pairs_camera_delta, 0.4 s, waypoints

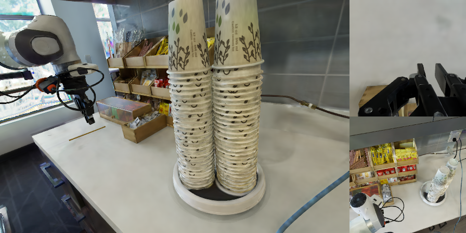R -325 13 656, 15 89 44, -71 -21 67, 22. Camera 341, -11 -92 -38

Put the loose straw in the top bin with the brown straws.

position x=-89 y=+30 z=+138 rotation rx=-3.0 ry=+1.8 rz=+3.3 grip=-1
